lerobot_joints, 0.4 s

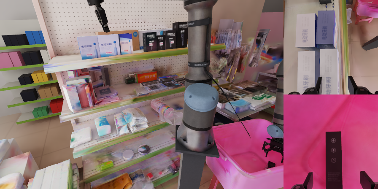R joints -75 -170 -115 2 98 -136, 363 -301 -719, -26 7 -96, 50 86 -7, 77. L joints -5 -96 -65 -117 76 -219, 234 757 147, 22 -15 -96, -81 -58 -10, 45. Camera -504 397 146, 88 22 -43, 23 -97 -5
{"right_j1.pos": -74.8, "right_j2.pos": -169.9, "right_j3.pos": -115.3, "right_j4.pos": 1.6, "right_j5.pos": 97.6, "right_j6.pos": -135.6, "right_grip.pos": 88, "left_j1.pos": -4.6, "left_j2.pos": -95.7, "left_j3.pos": -65.2, "left_j4.pos": -117.0, "left_j5.pos": 76.4, "left_j6.pos": -219.0, "left_grip.pos": 51}

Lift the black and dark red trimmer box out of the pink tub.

{"right_j1.pos": -74.8, "right_j2.pos": -169.9, "right_j3.pos": -115.3, "right_j4.pos": 1.6, "right_j5.pos": 97.6, "right_j6.pos": -135.6, "right_grip.pos": 88, "left_j1.pos": -3.4, "left_j2.pos": -98.5, "left_j3.pos": -55.6, "left_j4.pos": -124.1, "left_j5.pos": 76.6, "left_j6.pos": -217.8, "left_grip.pos": 52}
